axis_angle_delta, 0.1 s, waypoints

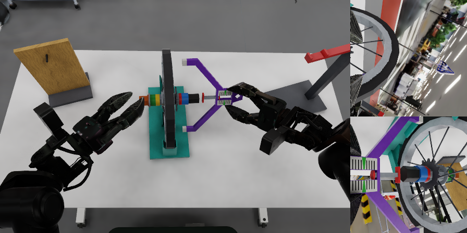R 551 -143 163, 57 75 -34, 47 5 88, 54. L 483 113 269, 75 -66 -5, -56 -67 48, 47. Camera 154 26 861, 43 -2 -90, 1 -100 3

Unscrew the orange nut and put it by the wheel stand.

right position: 0.0 0.0 0.0; rotation: -0.65 -0.68 0.32 0.3; gripper: 1.2
left position: 0.6 2.6 -11.5; rotation: -0.90 0.43 0.08 54.7; gripper: 4.9
